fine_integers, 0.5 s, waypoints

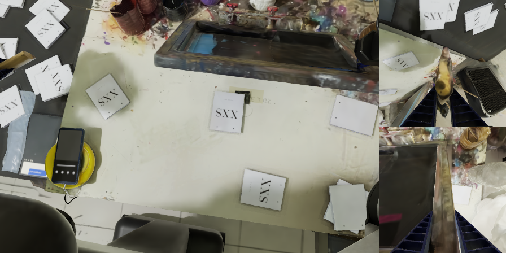R 475 -459 246, 19 0 -98, 1 -100 0, 39. L 387 363 194, 55 -27 -79, 73 62 29, 21. Camera 175 -177 875, 19 10 -98, 16 -98 -7
47504,-45866,24574,31239,161,3047,3900,38669,36312,19396,11412,22010,171,2086

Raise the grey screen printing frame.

47759,-45717,25108,31254,156,3096,7973,38637,36291,19383,11404,22028,174,0
